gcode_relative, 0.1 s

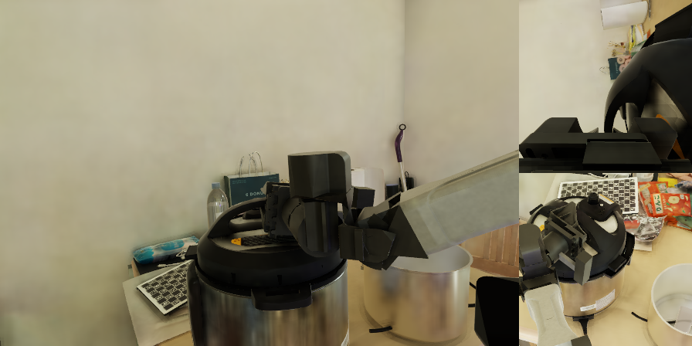R 582 162 319, 87 -50 -2, 5 13 -99, 28. Camera 173 459 434, 81 -57 -13, -58 -81 -6

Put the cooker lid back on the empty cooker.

G91 G1 X-0.4 Y0.0 Z0.1 A-0.1 B-0.2 C0.1 S28.3
